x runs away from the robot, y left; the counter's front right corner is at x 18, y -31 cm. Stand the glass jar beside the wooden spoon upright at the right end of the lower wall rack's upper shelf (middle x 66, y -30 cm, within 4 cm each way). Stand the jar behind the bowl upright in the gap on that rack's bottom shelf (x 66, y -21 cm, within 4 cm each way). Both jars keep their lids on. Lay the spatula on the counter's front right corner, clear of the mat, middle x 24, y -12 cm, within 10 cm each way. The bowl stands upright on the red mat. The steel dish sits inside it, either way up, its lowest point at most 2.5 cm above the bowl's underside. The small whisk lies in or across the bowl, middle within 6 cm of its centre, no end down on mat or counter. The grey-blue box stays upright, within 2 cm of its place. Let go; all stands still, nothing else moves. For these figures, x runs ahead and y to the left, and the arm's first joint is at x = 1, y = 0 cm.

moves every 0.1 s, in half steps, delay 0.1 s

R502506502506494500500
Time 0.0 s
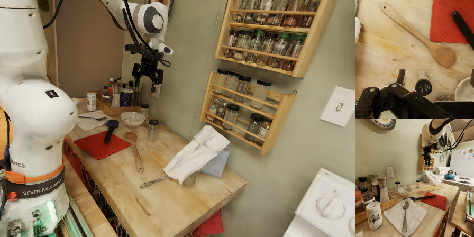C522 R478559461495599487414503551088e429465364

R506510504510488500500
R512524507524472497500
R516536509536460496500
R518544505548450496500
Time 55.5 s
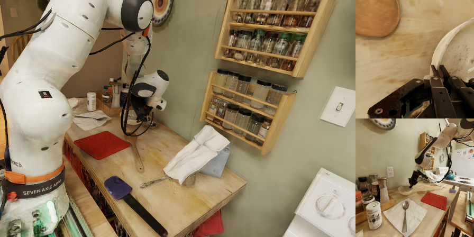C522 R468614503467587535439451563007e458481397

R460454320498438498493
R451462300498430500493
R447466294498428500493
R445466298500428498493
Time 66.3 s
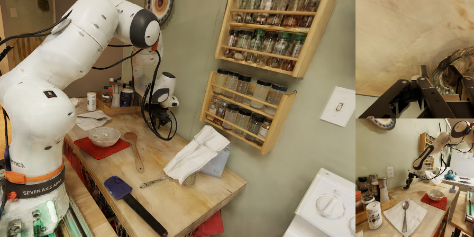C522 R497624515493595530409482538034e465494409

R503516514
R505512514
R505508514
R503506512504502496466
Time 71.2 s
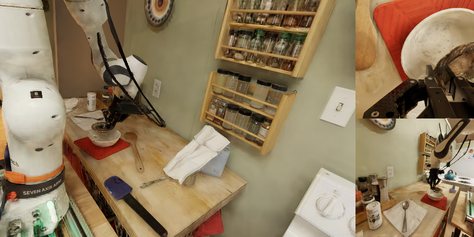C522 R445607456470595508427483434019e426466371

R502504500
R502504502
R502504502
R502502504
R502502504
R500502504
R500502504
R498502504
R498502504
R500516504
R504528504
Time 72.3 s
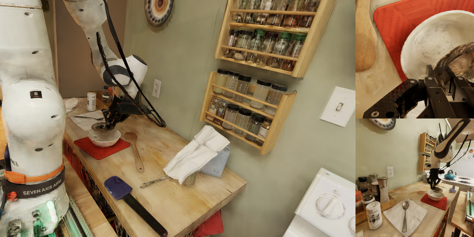C522 R445608455470595508427482434019e427466371

R508544506
R512558507
R512558507
R510552506
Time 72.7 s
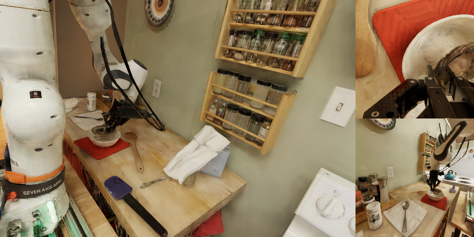C522 R446614455469595509427482434019e431467375

R508536506
R508520508
R508508508
R510504506
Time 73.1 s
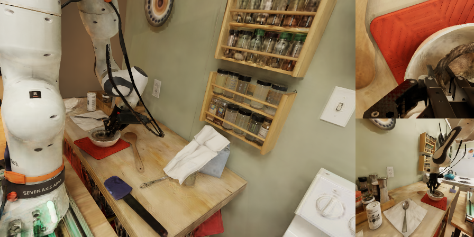C522 R445618456467594508427481435019e436468378

R510502504500498494514
R510502504500498494508
R508502502500500496508
R504502502
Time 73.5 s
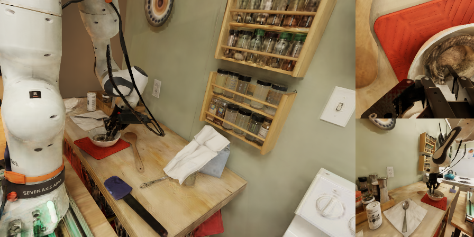C522 R446618456469595509428482433026e437468379

hold
hold
hold
hold
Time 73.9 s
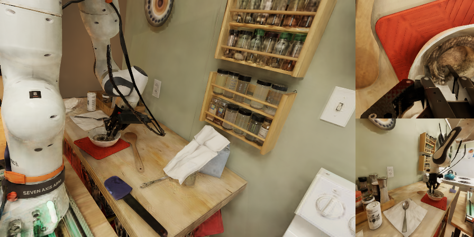C522 R447618456469595508427482434026e437468379

hold
hold
R504484500
R510470498
R526434489498504498526
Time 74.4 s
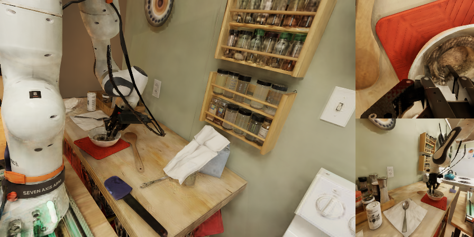C522 R447618456470595509427482434026e436468378

R541402476498508498526
R564400453494524496523
R579412430490540492514
R586438402484558493505
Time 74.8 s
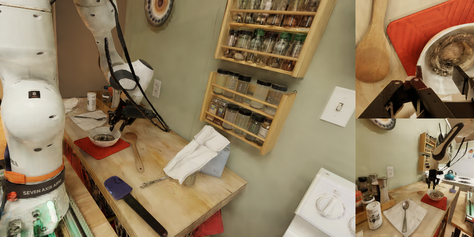C522 R456607455471595510420482443052e429466372

R587460382480570491500
R588476374478576493500
R588484372478578493500
R588492374478580493500
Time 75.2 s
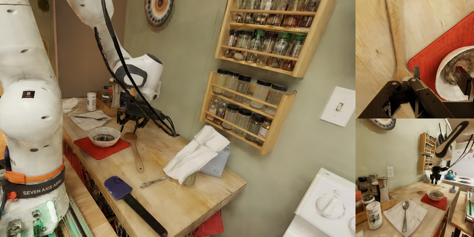C522 R471604440479597510404482478052e422466366

R588500376478580493500
R589508378478582493500
R591514382478582491500
R591520384478582491500
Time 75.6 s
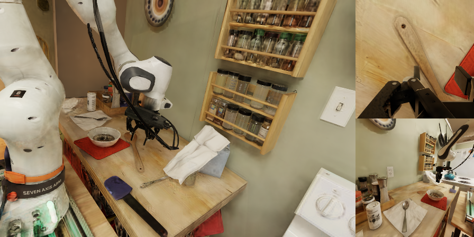C522 R487605424487599506404486522052e420466366

R591526386480582491500
R587534392480580493500
R583540398482578495500
R562538421486562497500
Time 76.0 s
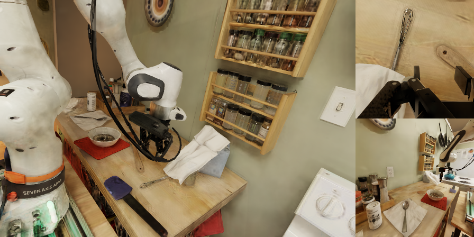C522 R503608406494600499421496561052e425466368

R546530446490548500500
R523520475494528502500
R510510492496514502500
R500504500498506502500
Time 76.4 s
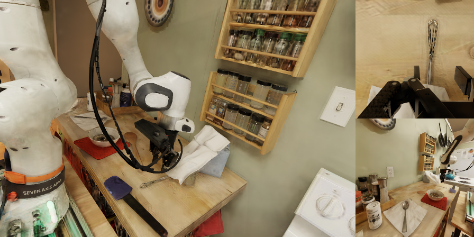C522 R509612400495600497434499575052e432466369

hold
R496500496
R496500496
R496500494
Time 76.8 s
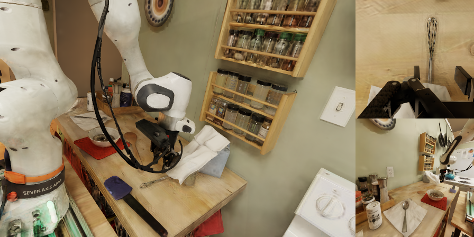C522 R509612400495600497435499576052e433466370

R496500496
R496500496
R496500496
R496500496
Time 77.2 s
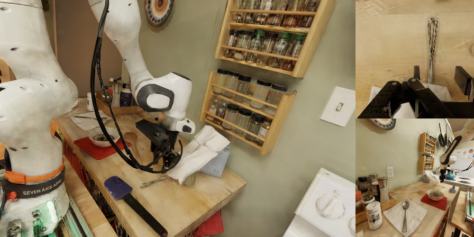C522 R509612400494600496435499576052e433466370

R496500498
R496500498
hold
hold
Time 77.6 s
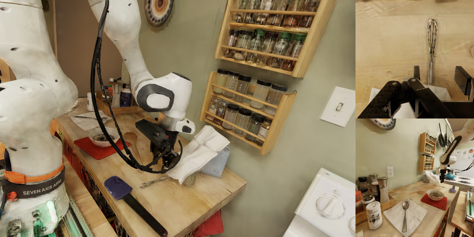C522 R509612400494600496435499576052e433466370

hold
hold
R494506494504498496470
R485512489508496492470
R483534487510494490473
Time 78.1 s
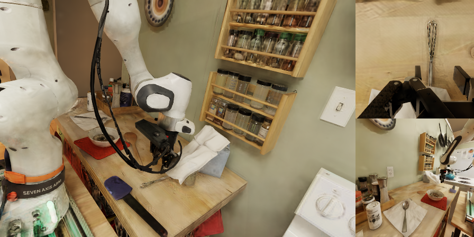C522 R508613399494600497435499576040e433466370

R483550487509494488483
R488562493508494490492
R492572500506496494500
R496566506506496498500
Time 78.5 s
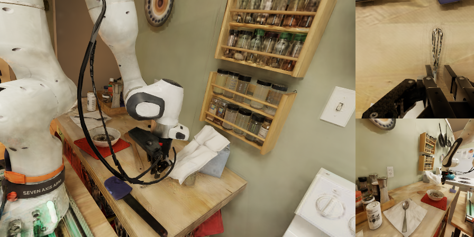C522 R506620396499600498433501574022e437466369

R500560508
R504540508
R504526508
R508512510
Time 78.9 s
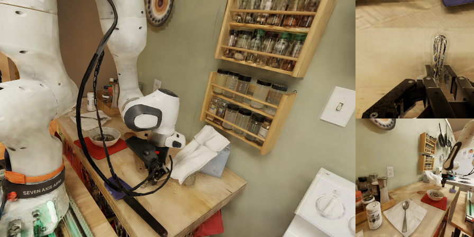C522 R505627396498600499432499574022e446467369

R510506510
R510504508
R510504506
R506504504502500498478
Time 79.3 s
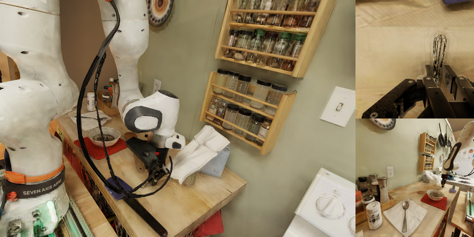C522 R505627397499600500433499574022e448468369

R504504502502500500478
R504502500500500500481
R502500500500500500490
R502500498500500500491
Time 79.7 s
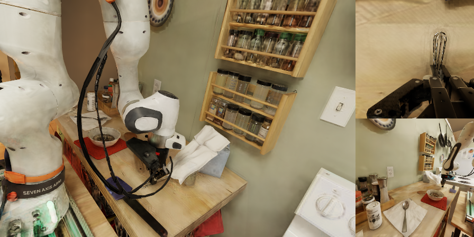C522 R506627398499600500433499574009e449468368

R500500498500500500491
R500500498500500500491
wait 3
R494488506
R488476511
R469474529
R452472548
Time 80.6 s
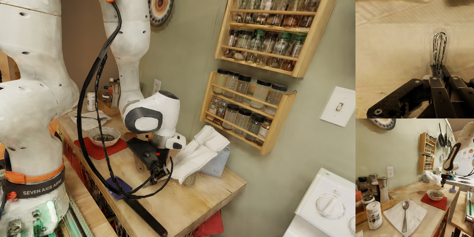C522 R506627399499600502434498575009e447468369

R440462555
R436454551
R426428545496492498491
R416406544496486496491
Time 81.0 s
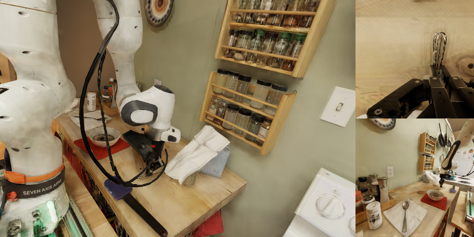C522 R498624408497600502432496573009e438467370

R390394553496476494491
R369390562498468492491
R349408569498462492491
R339430571500462492491
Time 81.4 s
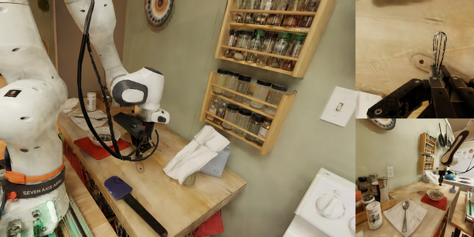C522 R482611420496600501422496563009e418467366

R335458574500464492491
R335478576500466494491
R337490577500468496491
R337496579500470500491e471510479
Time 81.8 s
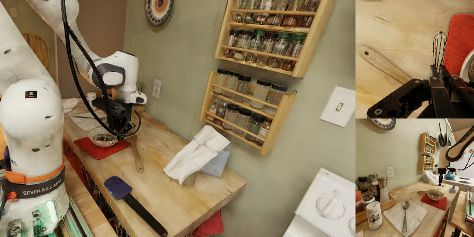C522 R458607433500600500411500546009e404469357

R367498570500476502491e482506495
R392498557500482504491
R429502533498492506491
R455502516498498506491
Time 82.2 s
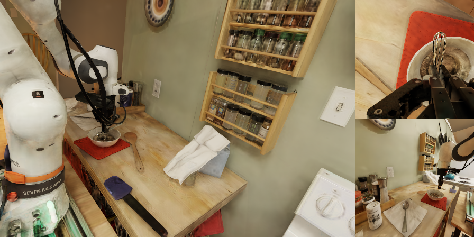C522 R443606443502600501406502535009e401470356

R470504505498500506491
R476502499498502506491
R478502499
R480500499
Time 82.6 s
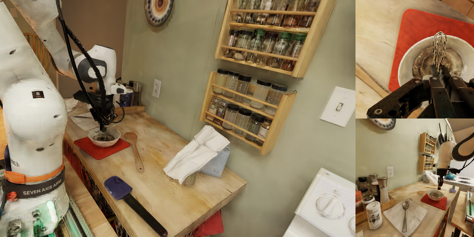C522 R441606444501600501406500535009e402470356

R482500499
R488500499
R494498498
hold
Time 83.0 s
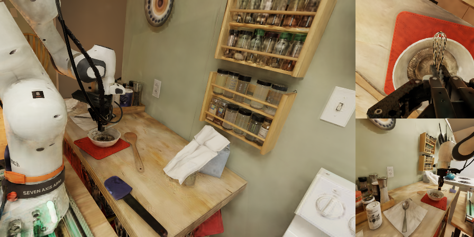C522 R439607444499600500407499535009e402470356

hold
hold
hold
hold
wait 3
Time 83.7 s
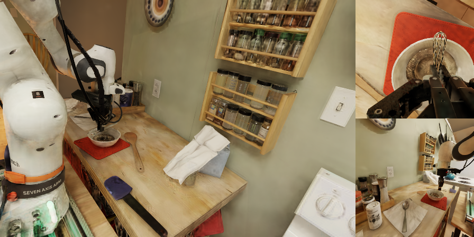C522 R439607444499600500407499536009e401470356

hold
hold
hold
hold
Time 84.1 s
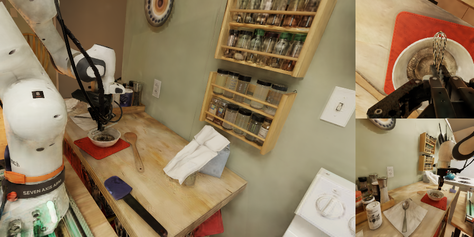C522 R439606444499600500407499536009e401470356

hold
R498516498
R498530496
R496540496
R498546500
R500538504
R500528508
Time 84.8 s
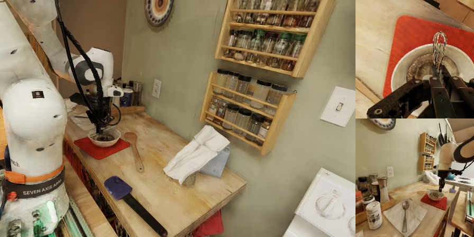C522 R438610442500600500406500534009e402470358

R502518510
R502514510
R505510512502502500514
R505510512502502500514
